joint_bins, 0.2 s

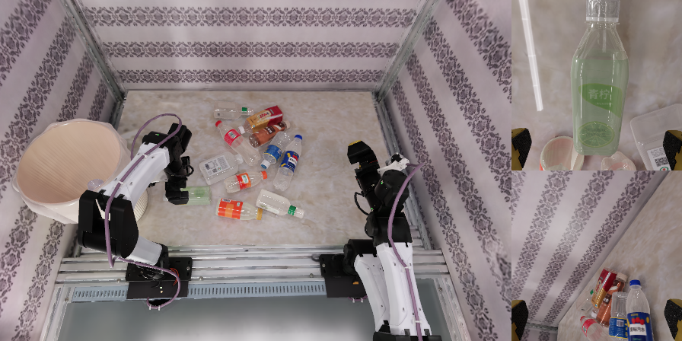R joints -1 25 29 -14 -5 60, 258 -297 263, 98 6 -18, -12 -50 -85, 92. L joints -16 84 64 -69 1 -109, 239 236 112, 2 -1 -100, 100 7 2, 89. Camera -181 25 950, 49 -3 -87, -3 -100 2

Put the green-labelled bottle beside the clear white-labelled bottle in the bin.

128 128 128 128 128 128 255 128 128 128 128 128 129 242
